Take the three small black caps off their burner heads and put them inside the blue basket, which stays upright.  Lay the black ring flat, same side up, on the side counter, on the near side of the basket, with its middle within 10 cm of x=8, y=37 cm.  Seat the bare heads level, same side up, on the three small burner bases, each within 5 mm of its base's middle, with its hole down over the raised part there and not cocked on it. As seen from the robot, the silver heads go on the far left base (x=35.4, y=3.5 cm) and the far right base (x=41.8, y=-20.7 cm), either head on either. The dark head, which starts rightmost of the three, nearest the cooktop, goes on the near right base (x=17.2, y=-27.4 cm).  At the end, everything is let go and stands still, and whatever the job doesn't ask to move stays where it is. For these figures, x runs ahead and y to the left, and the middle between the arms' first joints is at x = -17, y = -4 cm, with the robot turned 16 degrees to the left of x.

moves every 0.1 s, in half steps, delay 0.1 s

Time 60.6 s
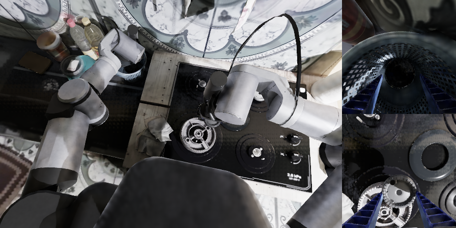C572 R538657296504599516597500475065e591581256 L447687382482589542592500540073e440608292

R513502487500502500490 L507432484
R510502490 L509434477
R508504492 L506438480
R512504489500502500490 L493452469500504498513
R515502486 L477464454500506498513
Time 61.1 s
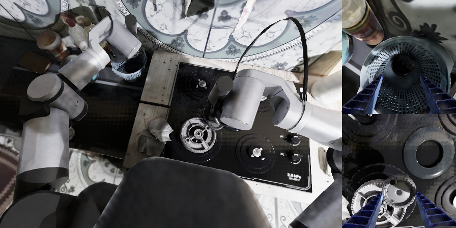C572 R542657293505599516597500474065e595581253 L446670376481589542592500540075e424601292

R515502486500502500490 L465474446500506500509
R513502487 L467486444500506500500
R515502484498502502490 L463496443498506498500
R515502484498504502490 L460504441498506498500
R515504486 L459504444498506498500e436502461
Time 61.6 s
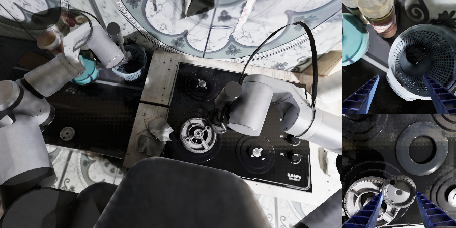C572 R546657289505599516596500472065e598580249 L437665363484589542593500536086e405597285

R513504485 L458508442498506500500e439502458
R515502484500502500490 L457508444498504500500
R515502486 L459508444498506498500
R515502486 L459508444498506498500
R513502485500502500490 L459510444
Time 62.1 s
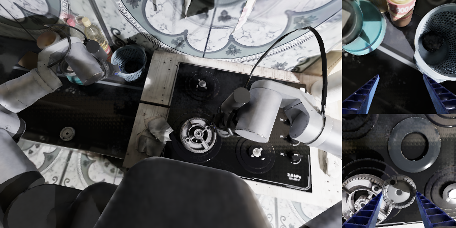C572 R550657286505599516595500470065e601579245 L426666349486590542595500532086e390595274

R513502485 L459512444498504500500
R515504484e513508483 L458514442498506498500
R515504486500502500490e513508483 L459514444498506498500
R515504486 L458516442498506500500
R515502486500502500490 L458516442498506500500
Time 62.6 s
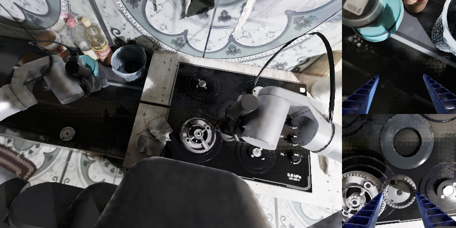C572 R553658282505599516595500469064e604580240 L415669335488590541596500528086e379585261

R515502486 L458518442
R515502486500502500490 L456520442498504500500
R515502484 L456520440498506500500
R513502485498502500490 L456520440496506501500
R513502485 L456518440496506501500
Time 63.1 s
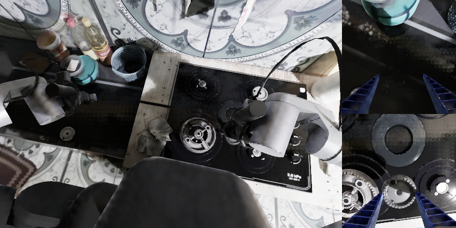C572 R557658279506599516594500467065e607578236 L404673321490591541597500524086e376572250

R515502486500502500490 L454516441
R515502486 L456516440496504501500
R515502486500502500490 L458514440496504499500
R515502484 L456512440498504498500e521452485
R515504484500502500490 L453512439498504500500e520458487
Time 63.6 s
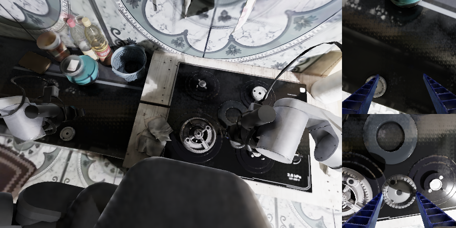C572 R561658276506599516594500465065e609577231 L393676307493591540598499519086e378560242

R513504485 L455516436496504501500
R513502487500502500490 L456518440496504501500
R513502487 L462514449
R510502492 L473508469
R506502492 L482518484500502500500
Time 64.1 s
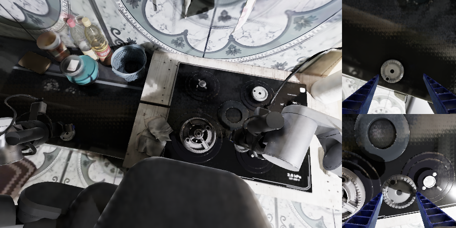C572 R564658272507598516593500464065e610575226 L383680293494592538599500516086e380554239

R506502492498502502490 L486526493
R506502492 L488526492
R507502494 L491520496
R505502495 L493516495
R503502495 L493514497
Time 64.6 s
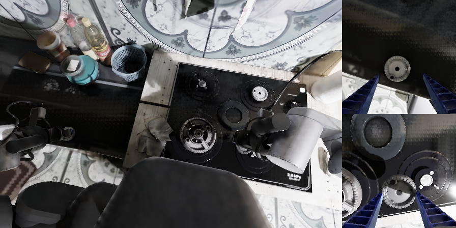C572 R566658271506599516593500463064e611575223 L380685290494592538599500515086e378558238

R503502495 L494512499
R503502495 L494510499
R503502495 L494508499498502500500
R502502498 L494510499
R502502498 L496508499
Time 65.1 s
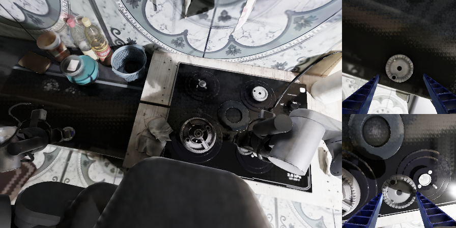C572 R566658270506599516593500463065e611574222 L379688289494592538599500515086e377560238

L498506498
hold
hold
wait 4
R529504491 L498512502
R558510483 L497524505
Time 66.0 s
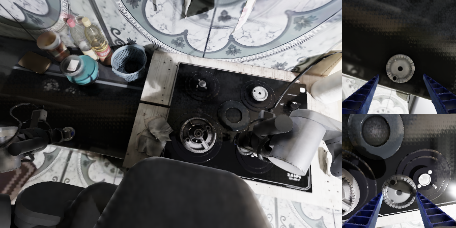C572 R567658270505599516593501464064e611574220 L378689289494592538599500515086e376562239

R559510481 L497524505
R551524482 L497522505
R552538484 L497526505
R546534486 L498522502
R523528493 L498514502
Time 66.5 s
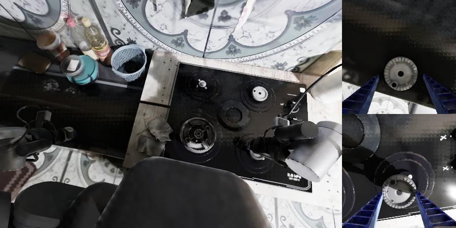C572 R580663266505599516593501464064e613571209 L378695290495592538599500515086e375567241

R506530499 L498512502
R500520498500502500523 L498508500500500500462
R500508498500502500523 L500502498500500500462
R500502500500500500517 L500500500500500500475
L500500500500500500484
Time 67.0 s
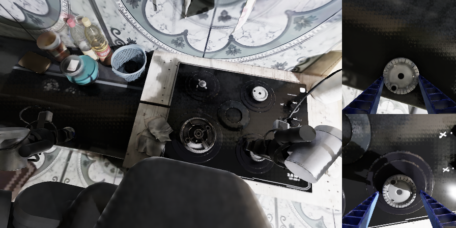C572 R583668265506599516593501463085e613571208 L378697290494592538599500515064e374569242

L500500500500500500484
L502500500500500500484
hold
R500500500 L504476501
R500498500 L507452503
R500496500 L525444511500504500490
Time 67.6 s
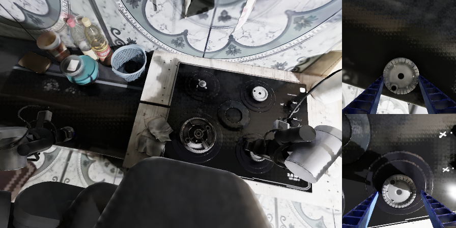C572 R583668265506599516593500463086e613571208 L378696290494593537599500515065e375568242

R500494502 L546448514500506500490
R501494504 L544460513
R501492504 L544464513500506498490
R500492502 L551462515498508498490
R500490502 L556458520500508500490
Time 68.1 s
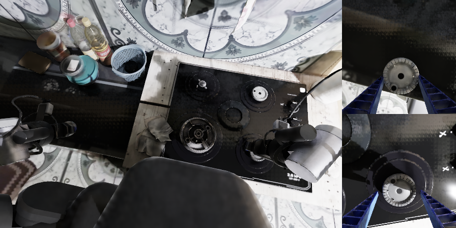C572 R582668265505599515593501463086e613571208 L386684293496593538599500511065e378559239

R500488502 L557458518500506500490
R500486502 L557458518498506500490
R500486502 L555458518500508500490
R500482502 L555458518500508500490
R501480504 L557456518500508500490
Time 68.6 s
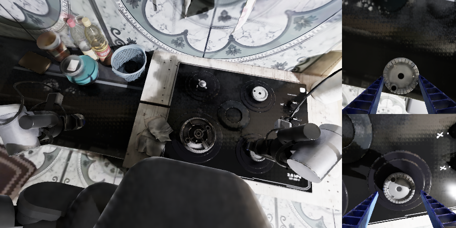C572 R582665265505599515593500463086e613570207 L401672299498593537600500505065e381553239

R501480504 L558456522500508500490
R501488504 L534474513
R501488504 L529478512502506500490
R500486502 L531476509
R503484503 L536474513500504500490
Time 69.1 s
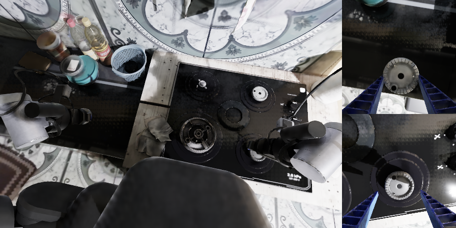C572 R582662265505599515593501463086e612569207 L411664302499593537600500500065e382552240

R502486502 L529480510500504500490
R500488502 L523484509
R500492502 L518488506500504498490
R500486502 L522484507
R500480502 L525478511502504500490
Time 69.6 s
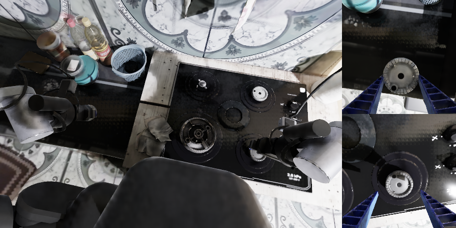C572 R582660265505599515593501463086e612569206 L418660304501593536600500498065e382553241

R501484504 L518484508
R501492504 L509496502
R500496502
R500496502
hold
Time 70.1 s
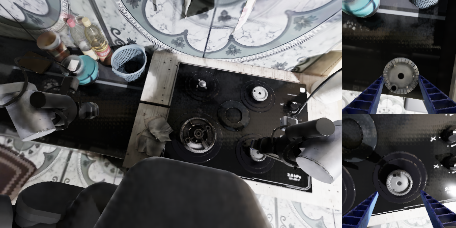C572 R582658265506599515593500463086e612568205 L420657305502593537600500496065e381555242

hold
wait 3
R519484485 L524500507500502500490
R538466469502500498500 L549500516500504500490
R549458464 L562498521500508500490
R530472477 L540498516
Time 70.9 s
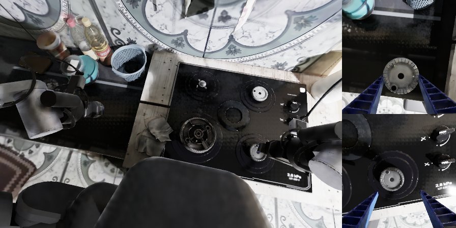C572 R586654262506599515593500463086e611565199 L425658306502593537600500495065e379560245

R532472478504498499500 L539496518502504498490
R538464469506496499500 L543498519502506500490
R542464466 L547496518502506498490
R538466467504498499500 L547496518502504498490
R543462464506496499500 L548498520502504500490
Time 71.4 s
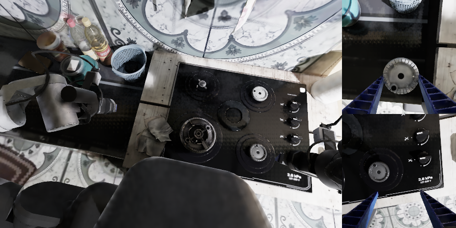C572 R597644253507598519594500466086e604558182 L437658310504593537599500489065e377581257

R544462466506498499500 L547500516500506500490
R542462466508498498500 L551498519500506500490
R543460464508496498500e457490444 L560498521500508500490
R529476475e470490466 L542498515
R517488486502500498500 L543500517500504500490
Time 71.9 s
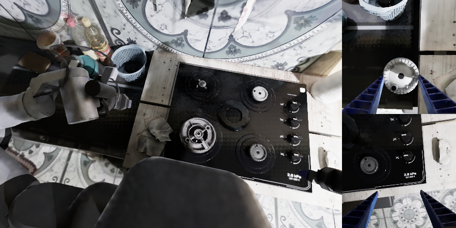C572 R606635245507597525596501471086e595556168 L449657314506593537599500484065e384594269

R512490489 L556500520500506500490
R508492492 L571500523500508498490
R503498497 L567498526502508500490
L567500524502508502490
L566500522500508500490
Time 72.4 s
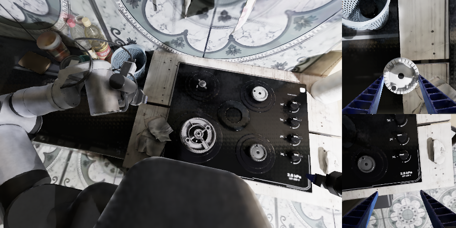C572 R609633243508596525596500471086e593556165 L466657320509593537597500478065e397600280

L569500524500508500490e557490536
L567500524500508500490e556484532
L567500524500508502490
L567500524500508500490
L567500524500508500490
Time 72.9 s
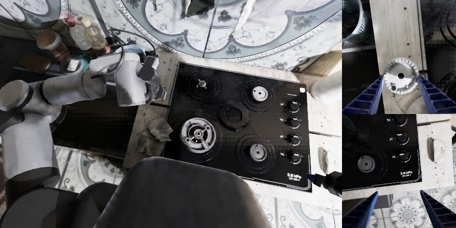C572 R609633242508596525596500471086e593556165 L482657324511593536596500471065e411601288

L565500524500508500490
L567500524500508500490e561484517
L567498526500508500490e561480515
L567498526500508502490
L567500524500506502490
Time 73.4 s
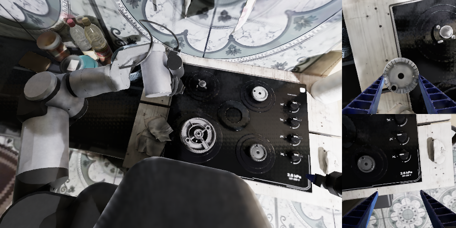C572 R609633242508596525596500471086e593556165 L501657331515592535593500463065e428599293

L561500523502506500490
L536500516
L528500514500502500490
L530500514500504502490
L532500513
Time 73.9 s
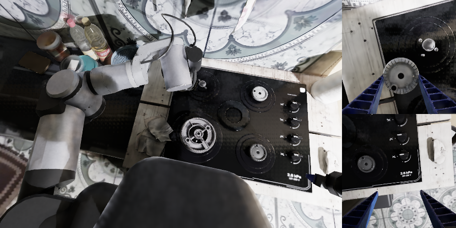C572 R609633242508596525596500471086e593556165 L513657334516592535591500458065e440599294

L523500511500502500490
L518500508
L516500507
L513500505500502500490
L510500506
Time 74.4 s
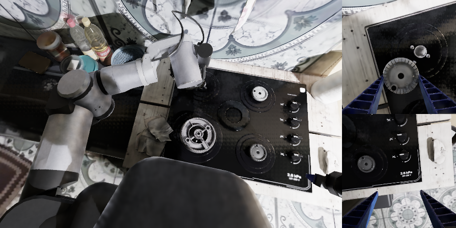C572 R609633242508596525596500471086e593556165 L519657336517592534590500457065e447598294

L510500506
L512500506500502500490
L510498506
L507500503
hold
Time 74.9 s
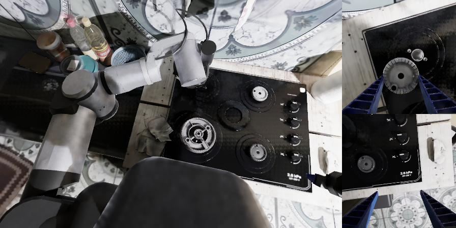C572 R609633243508596525596500471086e593556165 L521657337517592534590500456065e449598293

hold
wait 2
L522504507
L546508512
L557522516
L553536519
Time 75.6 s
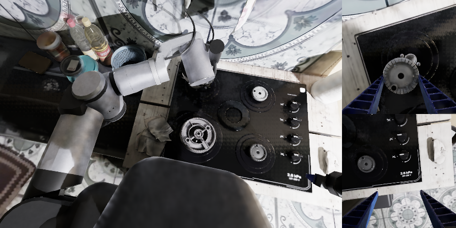C572 R609633242508596525596500471086e593556165 L527658338518592534589499455065e455597292

L538536514
L516530509
L500530508
L497522503500500500522
L496510499500500502522
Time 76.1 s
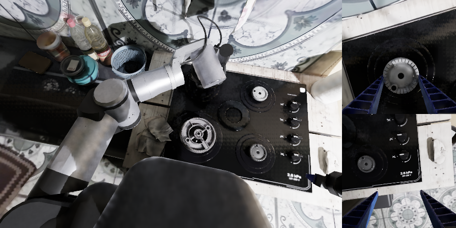C572 R609633242508596525596500471086e593556165 L535667341518592534590500456066e466599288

L498502500500500500517
hold
hold
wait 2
L502474498
L502450498
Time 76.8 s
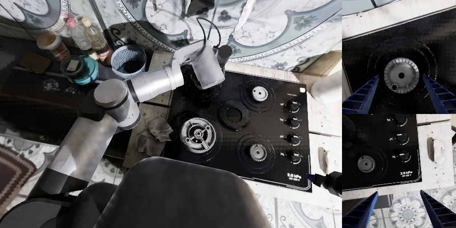C572 R609633242508596525596500471086e593556165 L535667341517592534590500456085e466600288

L512444489504504499500
L518458478506508499500
L532484458507512496500
L538504449511514493500
L538518442509516496500
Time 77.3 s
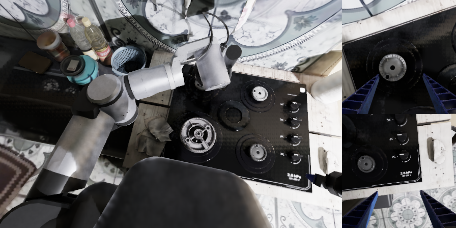C572 R609633243508596525596500471086e593556165 L538658337520591536588500452085e464596289

L536514443511516495465
L540508442511514493465
L539504438510516492477
L536500443511514493495
L529500448507512494500e504496499
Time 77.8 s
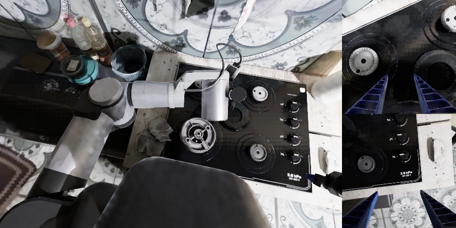C572 R609633243508596525596500471086e593556165 L549660321532585542580500440051e462601289

L524500460505510497500e504494499
L518508480506508499500
L516518488503504497500
L511522493
L507518494502502500500
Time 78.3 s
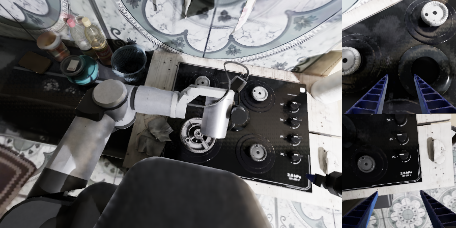C572 R609633243508596525596500471086e593556165 L554662313537582543576500435051e464602289

L507514496
L505514497
L507514496500502500500e504494499
L506514499e502492500
L504508501502502500500
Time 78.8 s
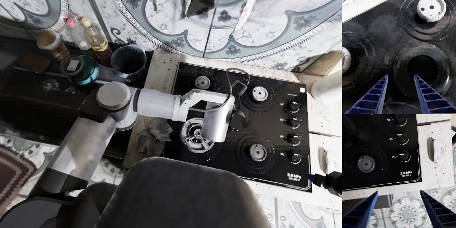C572 R609633243508596525596500471086e593556165 L556666312538582543575500434051e465603288

L502504500
hold
hold
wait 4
L499506504
L499510504
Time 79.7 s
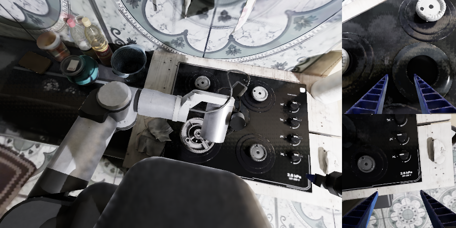C572 R609633243508596525596500471086e593556165 L557666312539581543574500433051e465603288

L499514506
L501514506
L501512504
L501512504
L501514504
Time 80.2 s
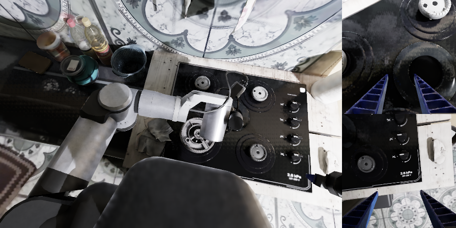C572 R609633243508596525596500471086e593556165 L557669313539581543575500433051e465604288

L500516502
L500512500e504492499
L502508500e504488501
L501502504
L500504502
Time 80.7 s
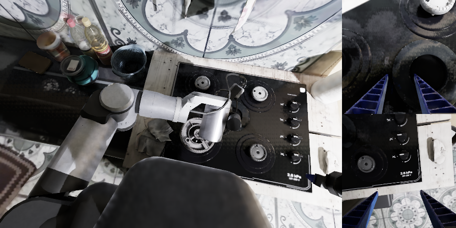C572 R609633243508596525596500471086e593556165 L557672313539581543574500433051e465604287

L500506500
L500506500
L500510500
L500500500
L500500500
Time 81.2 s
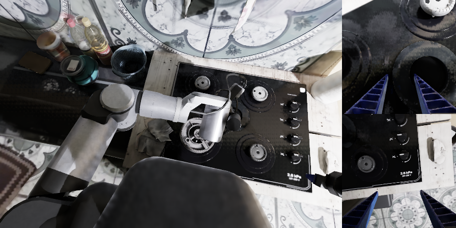C572 R609633243508596525596500471086e593556165 L557672314539581544574500433051e466604287

hold
hold
L500500500500500500464
L500500500500500500464
L500500498500500500477
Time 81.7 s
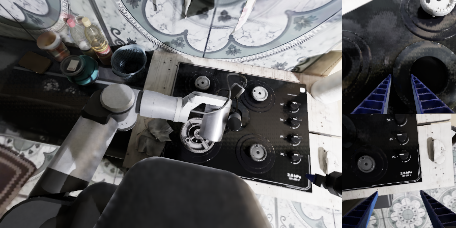C572 R609633243508596525596500471086e593556165 L557672314539581543574500433039e466604287

L500500500500500500482
L500500500500500500482
L500500500500500500482
L498480500
L496458499
L481440506
L463436510502498498490
